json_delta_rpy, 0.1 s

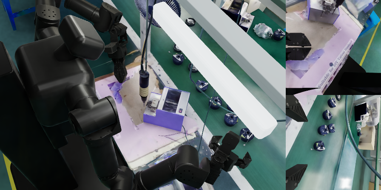R 489 -440 159, 75 32 -57, 40 -92 0, 108. L 256 132 91, -16 -53 -84, -67 68 -30, 3. Camera -82 -717 1238, 28 51 -82, 88 -48 0

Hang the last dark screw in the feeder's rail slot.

{"left": {"position": {"x": 1.6, "y": -6.8, "z": 3.5}, "rotation": {"roll": -2.2, "pitch": 1.4, "yaw": 2.5}, "grip": 0.00}}
